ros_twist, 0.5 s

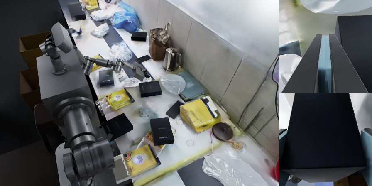R 122 -88 78, 70 71 -7, -5 -5 -100, 50. L 593 316 92, 74 -26 -62, -33 -94 1, 0. Camera 57 -671 1106, 28 61 -74, 91 -42 -1

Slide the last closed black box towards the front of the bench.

right_twist: {linear: {x: 0.001, y: -0.096, z: 0.060}, angular: {x: 0.00, y: 0.00, z: -0.07}}
right_gripper: {position: 0.039}
left_twist: {linear: {x: -0.007, y: -0.007, z: -0.077}, angular: {x: 0.02, y: -0.01, z: 0.03}}
left_gripper: {position: 0.000}
